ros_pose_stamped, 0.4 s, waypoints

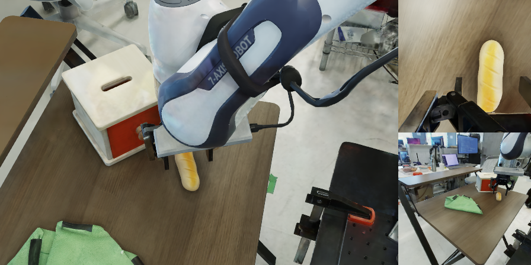R 581 -110 29, -1 0 -100, 81 59 -1, 72. Camera 360 364 732, 25 -59 -77, -92 -39 0
pose: {position: {x: 0.5808, y: -0.1104, z: 0.0286}, orientation: {x: -0.455, y: -0.891, z: 0.002, w: 0.002}}
gripper: {position: 0.0723}

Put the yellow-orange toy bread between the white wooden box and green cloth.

pose: {position: {x: 0.5819, y: -0.1078, z: 0.0126}, orientation: {x: -0.455, y: -0.891, z: 0.001, w: 0.003}}
gripper: {position: 0.0342}
